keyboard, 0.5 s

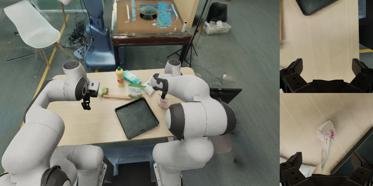R 210 921 615, 0 100 1, -42 1 -91, 85. L -291 806 466, 0 100 0, -1 0 -100, 85. Camera 1111, 2 83 56, 100 -2 0

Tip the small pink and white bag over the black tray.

R> f46 s1 e1
